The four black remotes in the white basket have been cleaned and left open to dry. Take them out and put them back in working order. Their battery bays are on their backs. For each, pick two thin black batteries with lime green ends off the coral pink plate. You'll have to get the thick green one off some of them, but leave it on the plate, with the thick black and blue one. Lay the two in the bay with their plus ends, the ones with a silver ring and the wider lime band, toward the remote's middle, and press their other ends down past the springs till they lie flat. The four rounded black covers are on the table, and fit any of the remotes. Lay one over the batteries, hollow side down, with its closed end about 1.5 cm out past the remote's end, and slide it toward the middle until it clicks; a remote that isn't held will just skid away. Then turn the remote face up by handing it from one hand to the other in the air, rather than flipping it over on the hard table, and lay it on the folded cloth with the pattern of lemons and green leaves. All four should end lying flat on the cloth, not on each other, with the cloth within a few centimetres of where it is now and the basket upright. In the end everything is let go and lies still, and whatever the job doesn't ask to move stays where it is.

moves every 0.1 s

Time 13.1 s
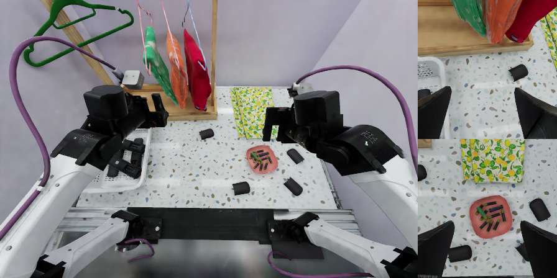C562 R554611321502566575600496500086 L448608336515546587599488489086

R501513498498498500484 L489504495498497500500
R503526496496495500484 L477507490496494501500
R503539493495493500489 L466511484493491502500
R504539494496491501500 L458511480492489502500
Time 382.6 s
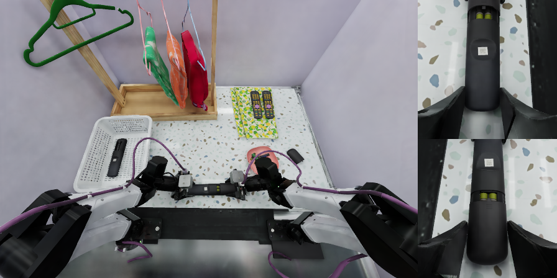C562 R514671282410543497496499600050 L482673282589546499503491400046

R501501499
R501501499
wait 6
R500501499499500499518
R500501499499499499518
R500501499499500499517
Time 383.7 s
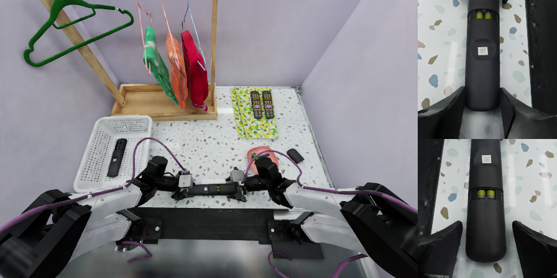C562 R515673282411545497497501600066 L482673281589546498503490401046

R499499498
R494493505503499503500
R494493505503499503500
R494493505503499503500
R494482505503499503500
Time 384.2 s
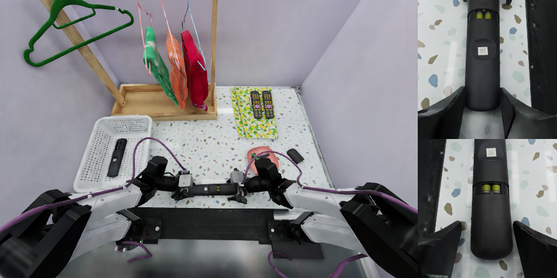C562 R516674281411546497497502600067 L482673281589546498504489401046

R494471505503499503500
R507466506503499507500
R514462511506499512500
R510465513507498514500 L499500504
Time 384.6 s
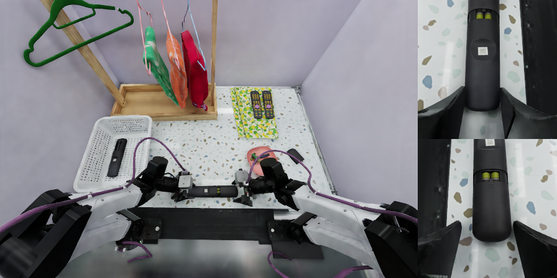C562 R522671279413549498502509600067 L482673280589545496502487401046

R508474512510496516500 L499500505
R503481510512493517500 L499500505
R503483513514493518500 L499500505
R501482519517493518500 L499500505
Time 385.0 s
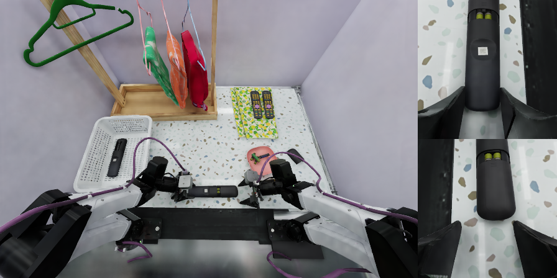C562 R528673277410544497503514599067 L482673280589545496502487401046

R499482519518493516500 L499500505
R498485518518494514469 L499500504
R496487519517496512469 L500500504
R495489518516496512478 L500500503
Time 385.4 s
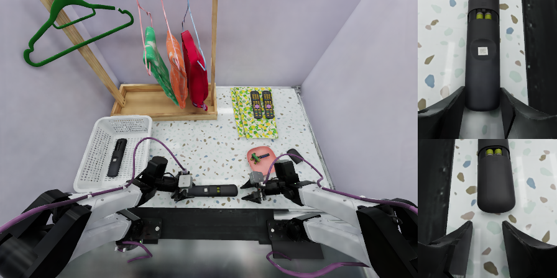C562 R530673278408539497500510600038 L482673281589545497503488401046

R495490517515496511500
R496492517515497510500
R496493517514497508500
R496493517514498506500
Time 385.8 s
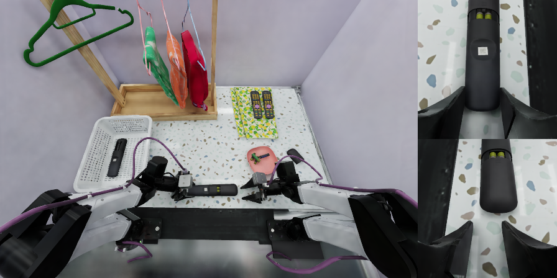C562 R530673278405532496498508600037 L482673281589545498503489401046

R496493517513498504500
R496493518513499503500
R496493518513499503500
R496493518512500503500
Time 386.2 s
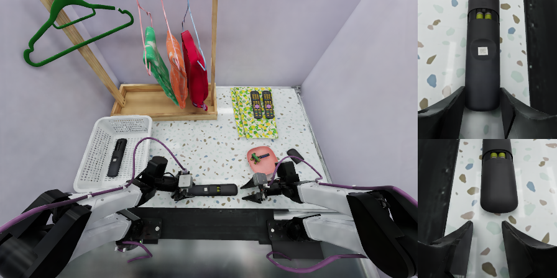C562 R530673278405532495498507600037 L482673281589545498503489401046

R496493518512500503500
R496493518511500503500
R496493517511500502500
R497493516510500502500
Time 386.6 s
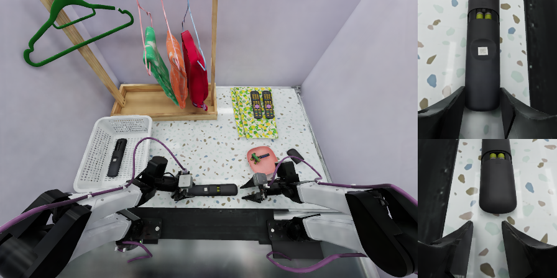C562 R530673278405531496497505600037 L482673281589545498503489401046

R497493515509500502500
R497493513508500502500
R497493510506499502500
R497493507504499502500
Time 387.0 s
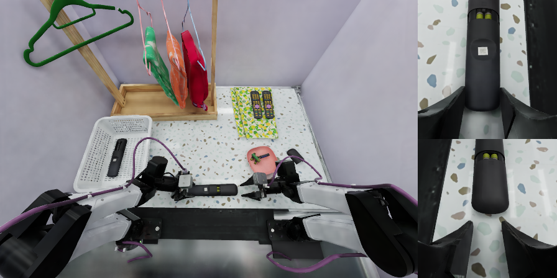C562 R530673281405532498498500600037 L482673281589545498503489401046

R498494505503499502500
R498495504502499502500
R498495502
R498496501
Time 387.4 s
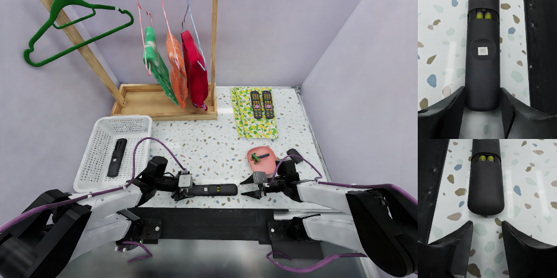C562 R530672282405531499498498600037 L482673281589545498503489401046

R499497499
R499497499
R499498498
R499498497
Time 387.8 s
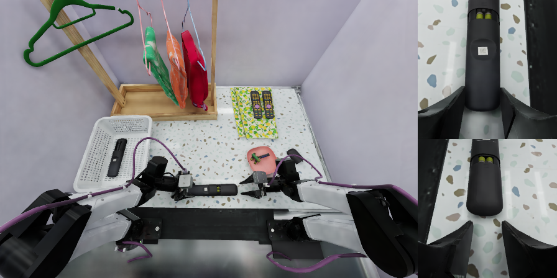C562 R530672282405531499498497600037 L482673281589545498503489401046

R499499498
hold
hold
hold
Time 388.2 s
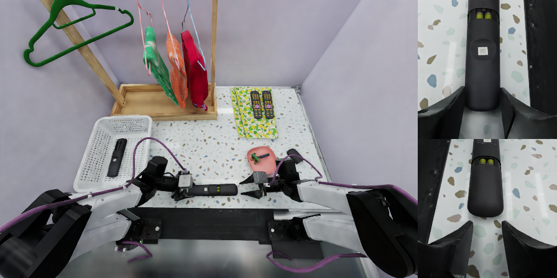C562 R530671282405530498497497600037 L482673281589545498503489401046

hold
R498502498498501500500
R495503497496501500500
R493503497496501500500
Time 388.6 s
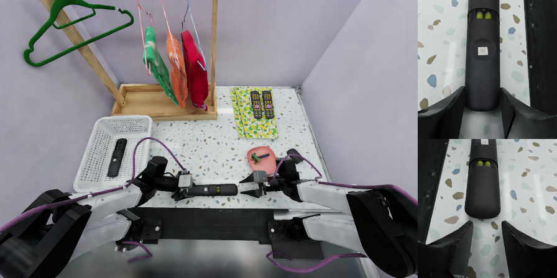C562 R529671283404529499497496600037 L482673281589545498503489401046

R491505494495500499500
R492506493495501499500
R492507493495502498500
R496508494496503497500
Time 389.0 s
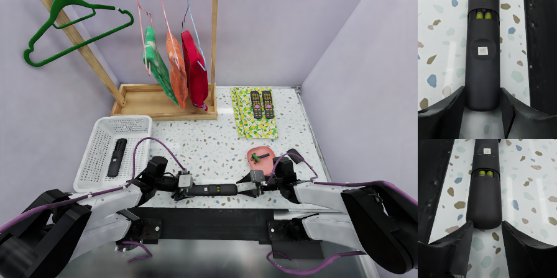C562 R525670282404527496495497600037 L482673281589545498503489401046

R496509496496503497500
R496509498497504496500
R498511497497504496500
R500510497497504495500
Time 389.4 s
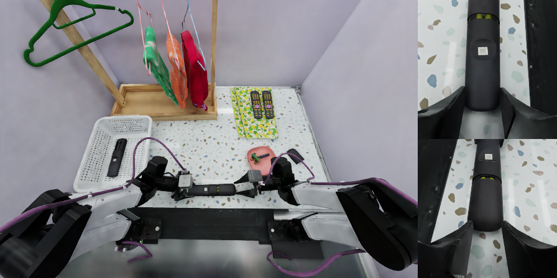C562 R523669282404526495495498600037 L482673281589545498503489401046

R503511498497504496500
R504511498497504495500
R503510497498504496500
R503510497498504496500
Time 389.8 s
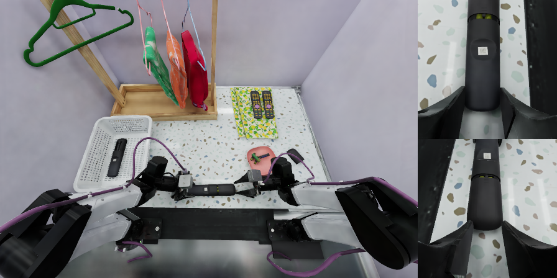C562 R523670282404527497496499600037 L482673281589545498503489401046

R503509497498503496500
R502507499498502497500
R501503501
R501502499
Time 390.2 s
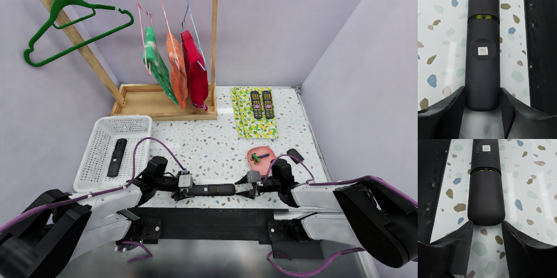C562 R524672282405530499499500600037 L482673281589545498503489401046

hold
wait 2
R495498498501496502500 L502498499500501499490
R489495497502493503500 L504496499501502498490
R485489495504489506500 L508493498502505496490
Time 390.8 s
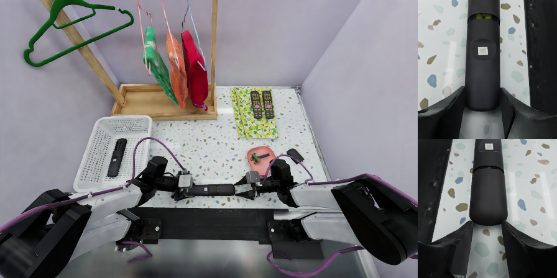C562 R524673281405530497497501600037 L482673281589545498503489401046

R482481495506487510500 L512490497504507494490
R478474491508483513500 L516487495505509493490
R474468487510479516500 L519483496506511491490
R472464485510477518500 L520482495507511490490
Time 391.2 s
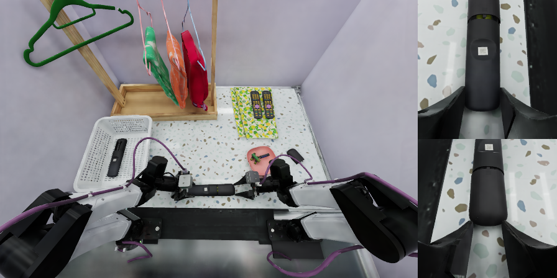C562 R523673281405530497497501600037 L482673281589545498503489401046

R470461483511474519500 L522479495508513489490
R469458481512473521500 L524478494508514488490
R468456480512471522500 L525477493508514488490
R467454478513470523500 L526476493509515487490
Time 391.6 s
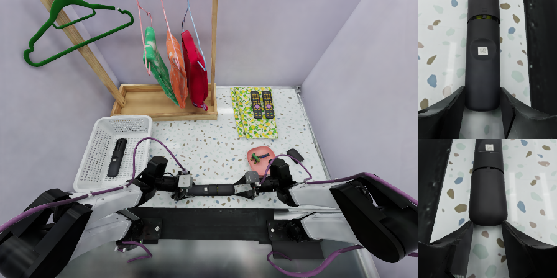C562 R523673281405531496496500600037 L482673281589545497503489401046

R466452476513469524500 L528474492509516486490
R466450475513468525500 L529473492509516486490
R465449473514467526500 L530473491509517485490
R465449474514468526500 L530473491509517485490
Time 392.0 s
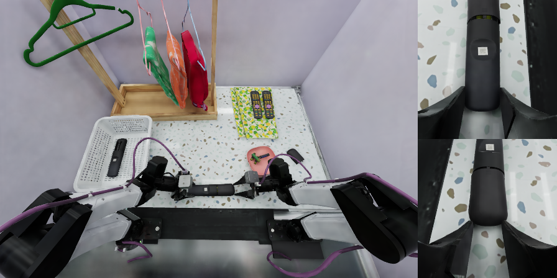C562 R523673281405531495495500600037 L482673281589545497502490401046

R465449474514468526500 L530473491509517485490
R465449474513468526500 L529473491509517485490
R465449474513468526500 L530473491509517485490
R465449474513468526500 L530473491509517485490
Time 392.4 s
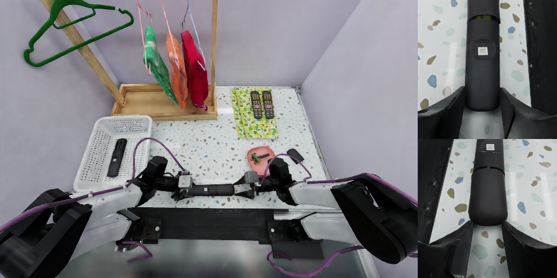C562 R523673281405531495495500600037 L482673281589545497502490400046

R465449474513468526500 L530472491509516485490
R468454478512472524500 L523478494506512489490
R471459481510476521500 L517484497504508492490
R474464485509479519500 L518484497504508492490
R477468488508482516500 L518484497504509491490
R482474492506486513500 L514487498503506493490
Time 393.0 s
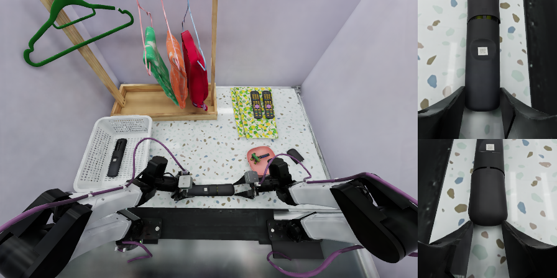C562 R523673281405531495495500600037 L482673281589545497502490400046

R485479494505489511500 L511490499502504495490
R488483496504492509500 L508492499502503496490
R490486497503494508500 L507493500501502497490
R492488498502495507500 L505495500501501497490
R493490499502496505500 L504496500500501498490
R495492500501497504500 L503496500500500498490
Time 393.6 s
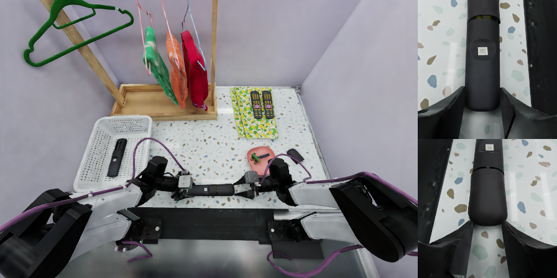C562 R523673281405531496495500600037 L482673281589545497502490400046

R497495501501498503500 L502498500499499499490
R499497502500500502500 L501499500
R500498502500501501500 L500499500499499500490
R500498502
R499498502
R499498502
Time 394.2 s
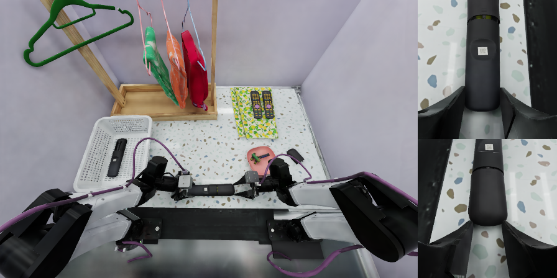C562 R523673282405531496496501600037 L482673281589545497502490401046

R499498502
R499498502
R499498502
R499498502
R499498502
R499498502
R499498502
R499498502
R499498502
R499498502
R502498501
R504497501
R507497500500501501500
R507497499
R505497499
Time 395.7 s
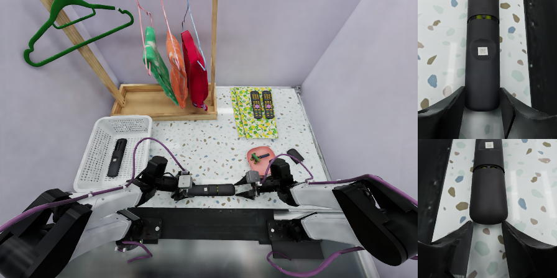C562 R524673281405531496497503600037 L482673281589545497502490401046

R504497499
R502496500502500502500
R502495501503500502500
R501495502503500502500
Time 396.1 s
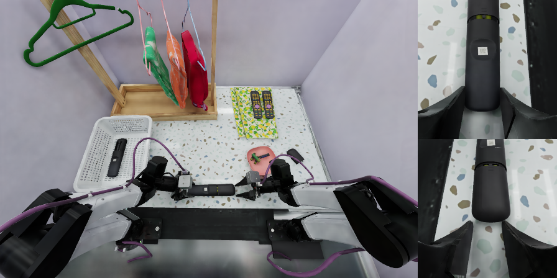C562 R525673280405532496497503600037 L482673281589545497502490401046

R501495502503500502500
R501496502503500502500
R501497500
R500498499
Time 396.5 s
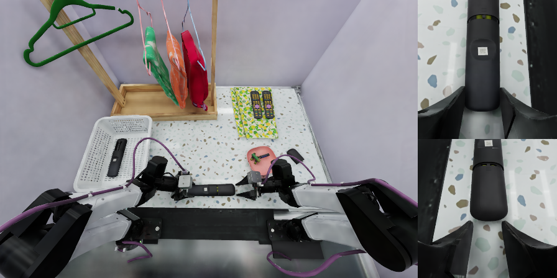C562 R525673281405531498498502600037 L482673281589545497502490401046

R499498500
R499498500
R499498501
hold
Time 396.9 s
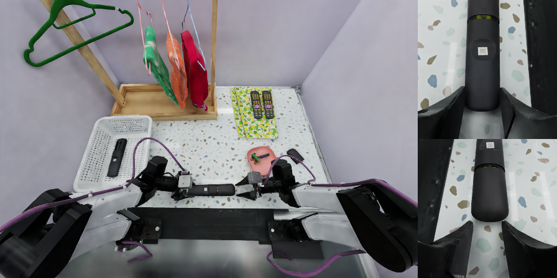C562 R525672281405530497497501600037 L482673281589545497502490401046

hold
hold
R498500501
R496500502500499500500
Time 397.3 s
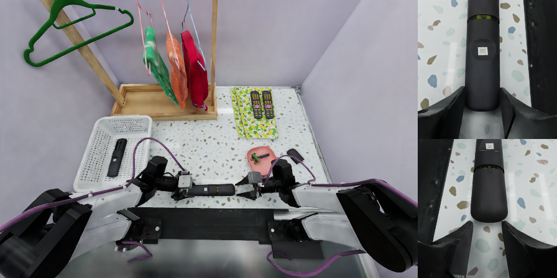C562 R525672281405530498497500600037 L482673281589545497502490401046

R495500502
R495501501
R495501502
R496501501
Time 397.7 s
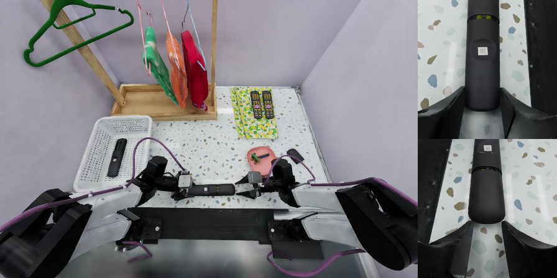C562 R524672282404529498497498600037 L482673281589545498503490401046

R496502500497499499500
R497502500497500499500
R497502500497500499500
R497501501
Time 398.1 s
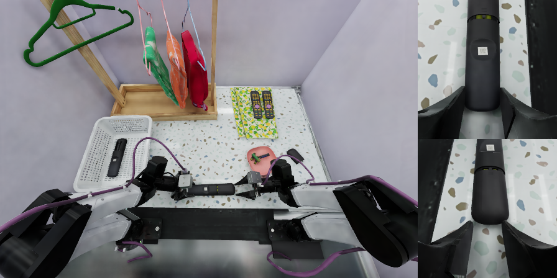C562 R524672281404529497497500600037 L482673281589545498503489401046

R498500503
R498500504
R499500504
R499500503 L501500498
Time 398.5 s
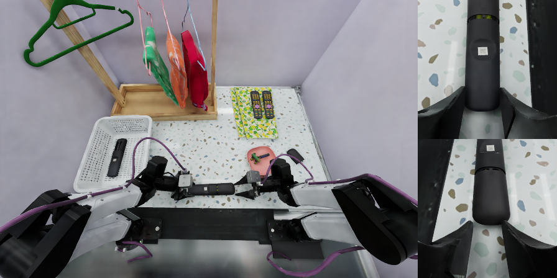C562 R524672281404529497497502600037 L481673282589546499504490401046

R500500502 L501500498
R500500502 L501500498
R500500502
R500500502
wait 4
R499499502501499500500
R499499503
R499499504501498500500
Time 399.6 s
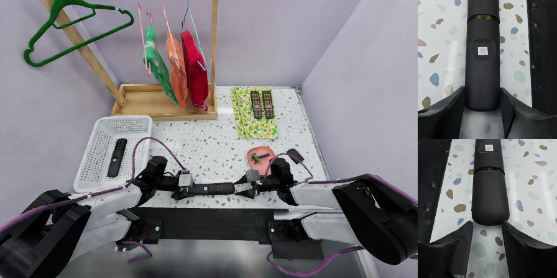C562 R523672282405530497497502600037 L481673282589546499505489401046

R499499503501497500500
R499499502501497501500
R499499501502497501500
R500500498
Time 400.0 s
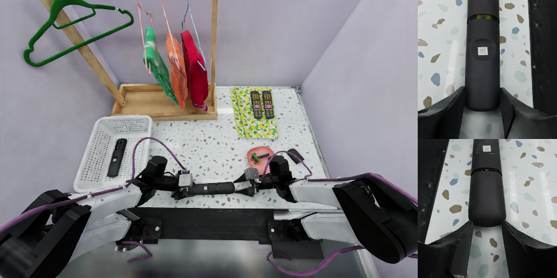C562 R523672284405531496496501600036 L481673282589546500505490401046

R501500497 L500501498
R501500497 L500501498
R501500497 L500500498
R501500497 L500500498
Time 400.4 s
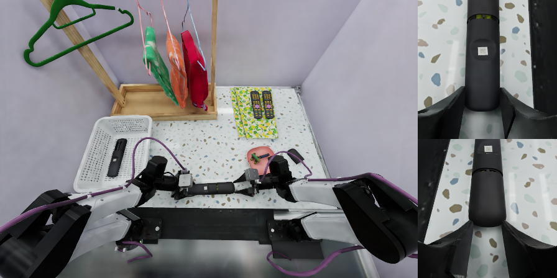C562 R523672284405531495494499600036 L481673282589546500505490401046

R501500497 L500500498
R501500497 L500500497
R501500497 L500500497
R500500497 L500500497
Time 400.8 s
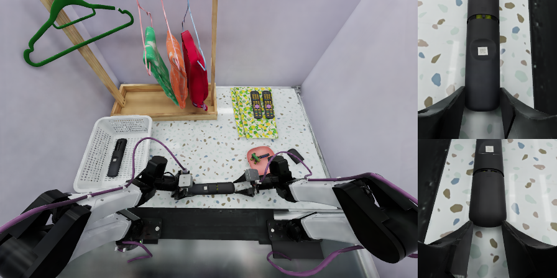C562 R523672283405530494494499600036 L481673282589546500504491401046

R500500497 L500500497
R500500497 L500500497
R500500497 L500500498
R500500497 L500500498
R500500497 L500500498
R500500498 L500500497
R500500498 L500500498
R500500498 L500500498
R500500498 L500500498
R500500498 L500500497
L500500498
L500500498
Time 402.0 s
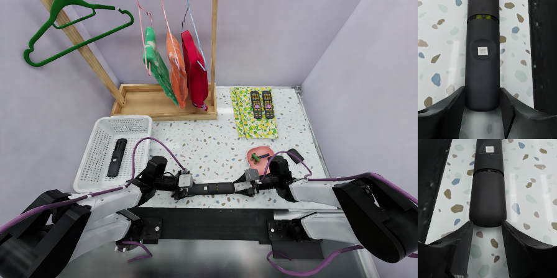C562 R523672283405530494494500600036 L481673282589546500504491401046

hold
hold
R496498497500499502500 L503498499500501499490
R491496496501498503500 L505496499501503497490
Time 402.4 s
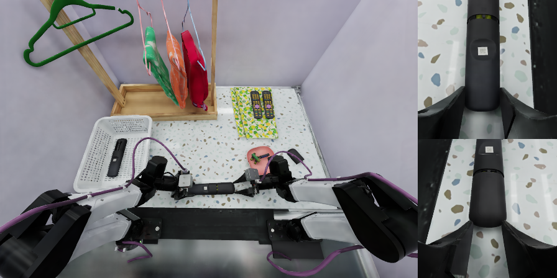C562 R523672283405530495495501600036 L481673282589546500504491401046

R487491493502494506500 L509492499503505496490
R483485488504489508500 L513489498504507494490
R479480483506484511500 L517485497505509492490
R475475478507480513500 L521481496507512490490
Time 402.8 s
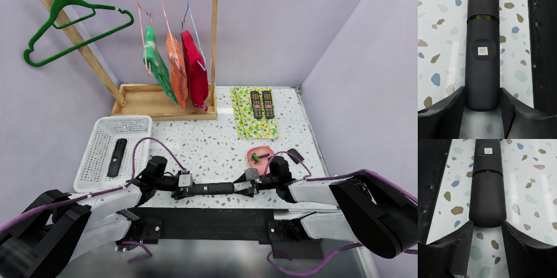C562 R523672283404529495495502600036 L481673282589546499504491401046

R473471475508477515500 L524478495508513489490
R471468472508475517500 L526476495509515487490
R470466470508473518500 L528475494510515487490
R469464468509472519500 L529473494510516486490
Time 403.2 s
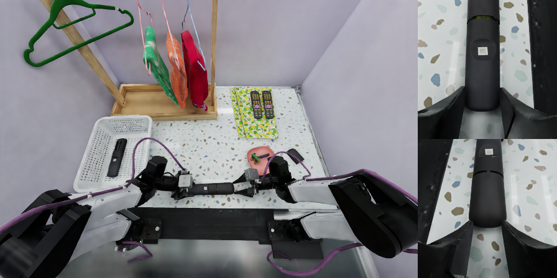C562 R522672283404529494494501600037 L481673282589546499503492400046

R469463467509471520500 L531472494510517485490
R500500500500500500500 L500500500500500500490
R500500500500500500500 L500500500
R503502503 L500502501
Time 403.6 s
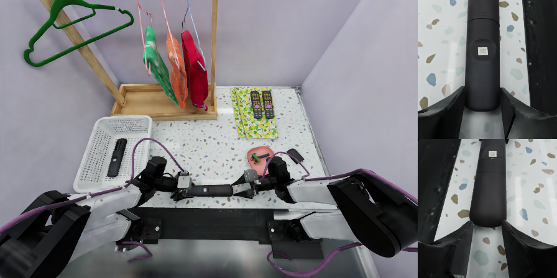C562 R521671281404527491491503600036 L481673281589545497501491400046

R503502504 L500502503
R501502503 L500502502
R500502504 L499502502
R500502505 L499503502
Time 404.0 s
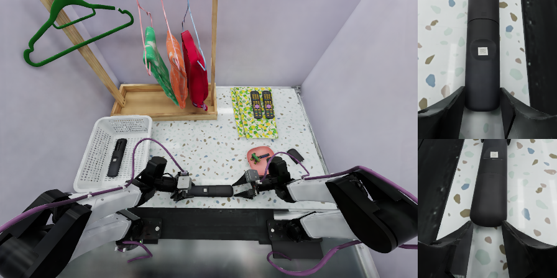C562 R522671280404526489490505599036 L481673281589545496501491400046

R500502505 L499503502
R500502505503500499500 L500502502
R500502505 L499502502
R500502505 L499502503
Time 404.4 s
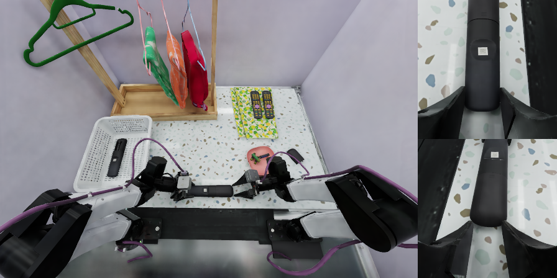C562 R522671280404525489489504599036 L481673281590544496501491400046

R500502505502501498500 L499502503
R500501505502502498500 L499502502
R500501505502502498500 L499502502
R501501505502502498500 L499502502
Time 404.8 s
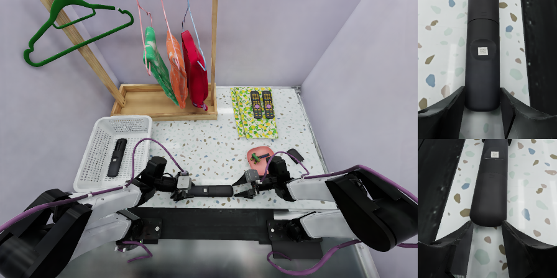C562 R522672280404526489489504599036 L481673281590544496501491400046

R501501505502502498500 L499502502
R500501504 L499502502
R500499502 L499502503
R499497501 L499502503
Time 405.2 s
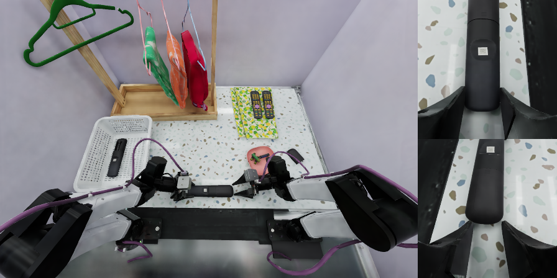C562 R522673282405528491491504600036 L481673280590544496500491400046

R499497500 L499502503
R499497500 L499502502
R499498500 L499502502
L499502502
L499502502
R508488500 L499502502
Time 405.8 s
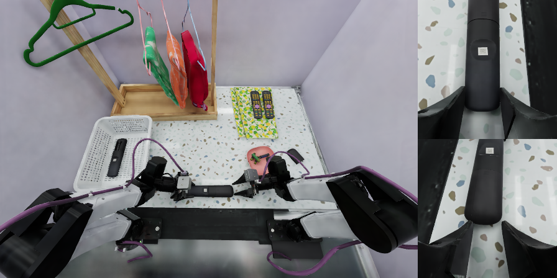C562 R522672282405528491491503600036 L481673280590544496500491400046

R517477500 L499502502
R522472501496504497500 L499502502
R525475497489508494500 L499502502
R522486487480512491500 L499502502
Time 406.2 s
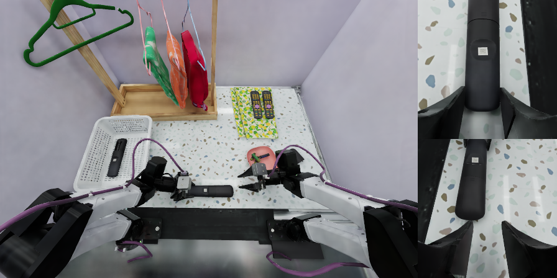C562 R527662287405530498497497600036 L481673280590544496500491400046

R521493488476517489500 L499501502
R520494494476521489500 L499491502498499500490
R519494501476524489500 L499481503497498499490
R518493505476527492500 L499472507492494495490
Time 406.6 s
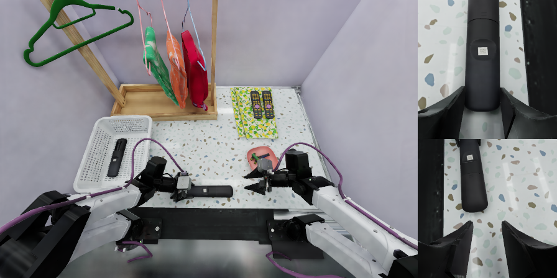C562 R532657286408537510515510598036 L480673280589545496501489401046

R517493508476528494500 L501466510487491491490
R517491510478529497500 L504460516483489486490
R516491512478529499500 L508454521483489482490
R514489514480529502500 L512448524484490479490
